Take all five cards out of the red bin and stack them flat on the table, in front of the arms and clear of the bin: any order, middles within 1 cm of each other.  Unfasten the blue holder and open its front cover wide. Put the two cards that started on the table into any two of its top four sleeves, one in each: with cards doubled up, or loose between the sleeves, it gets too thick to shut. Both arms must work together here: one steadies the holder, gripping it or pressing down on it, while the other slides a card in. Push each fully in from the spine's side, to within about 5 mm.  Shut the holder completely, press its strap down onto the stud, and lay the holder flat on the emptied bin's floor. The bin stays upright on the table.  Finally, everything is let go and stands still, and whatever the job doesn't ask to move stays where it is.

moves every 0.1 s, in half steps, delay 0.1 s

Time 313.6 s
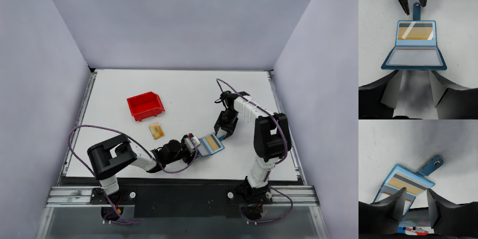C559 R555728363495600495587502451040 L524727344581538544547501412050

R531498510505614488500
R521498513509584489500
R517496517511554491500
R512490520512528492500
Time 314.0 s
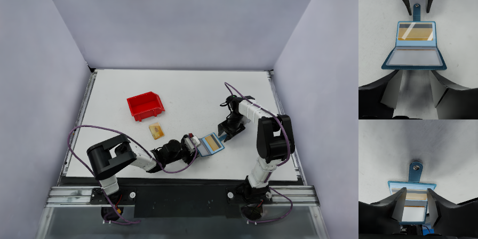C559 R559732361497600493557496418040 L524726344582537544547501412050

R512488520512516492500
R513486516511510493500
R514484512508508494500
R512494508508506494500
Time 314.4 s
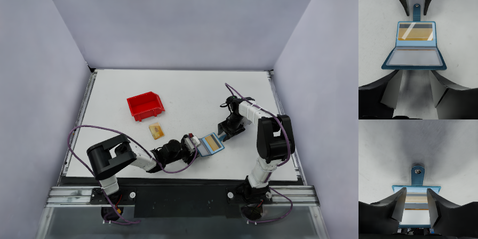C559 R559733363497600495551497414040 L524726344582537544547501412050

R510504506506506492500
R509516505506506492500
R509520508506506492500
R509512511506506492500
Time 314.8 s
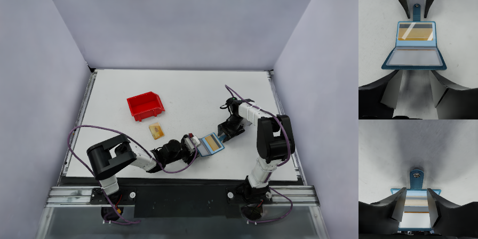C559 R559735362497600496550498413040 L524726344582537544547501412050

R509504511505506494500
R511498509504504493500
R512498508504504493500
R510498506504504493500
R510498506504504493500
R510498506504504493500
R512498508504504493500
R512498508504504493500 L505496504
R512498508504504493500 L512490508
R510498506504504493500 L527480515
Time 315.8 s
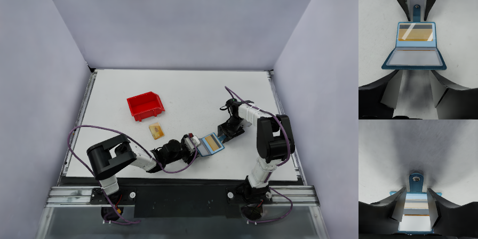C559 R559737362496600496550499413040 L524726344582537544547501412050

R510498506504504493500 L539472522
R510498506504504493500 L549474529
R512498508504504493500 L549488529
R512498508504504493500 L548508527495500509500
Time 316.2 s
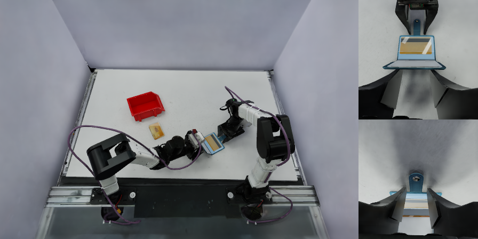C559 R559737362496600496550499413040 L530719347583532545547501412050

R512498508504504493500 L546528526492500512500
R510498506504504493500 L543544526493500515500
R510498506504504493500 L543548526492500512500
R510498506504504493500 L543552526492500512500
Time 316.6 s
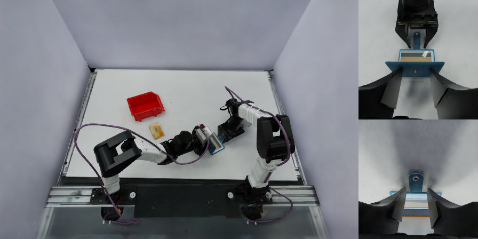C559 R559737362496600496550499413040 L538718352583532545547501412050

R512498508504504493500 L543552526494500510500
R512498508504504493500 L528544519495500509500
R512498508504504493500 L515536510495500509500
R510498506504504493500 L502530504495500509500
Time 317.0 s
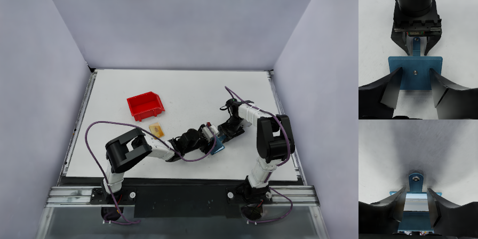C559 R559737362496600496550499413040 L544721355583533545547501412050

R510498506504504493500 L502524504496500507500
R510498506504504493500 L500536503496500507510
R512498508504504493500 L497546500496500507510
R512498508504504493500 L494556500496500507507
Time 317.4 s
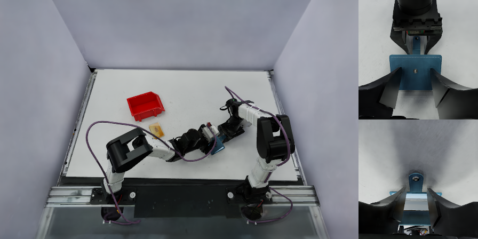C559 R559737362496600496550499413040 L545723355583534545547501412056

R512498508504504493500 L493554499
R510498506504504493500 L491554498
R510498506504504493500 L488556495
R510498506504504493500 L487548494
